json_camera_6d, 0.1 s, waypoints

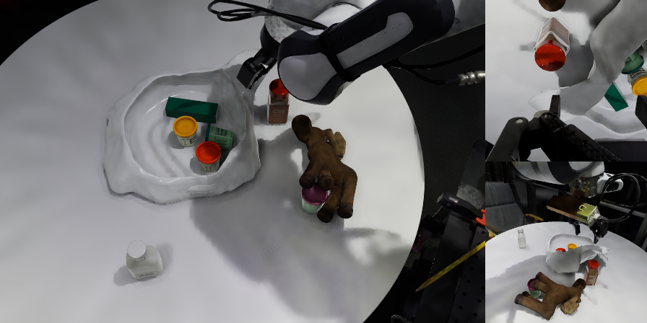R 38 -165 937, -22 28 93, -71 61 -35, 74. Camera 929, 0 -50 -87
{"arm": {"position": [0.038, -0.165, 0.937], "rotation": [0.673, 0.736, -0.069, -0.707, 0.614, -0.351], "gripper": 0.074}}

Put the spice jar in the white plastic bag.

{"arm": {"position": [0.100, -0.166, 0.944], "rotation": [0.698, 0.715, 0.036, -0.653, 0.656, -0.378], "gripper": 0.074}}
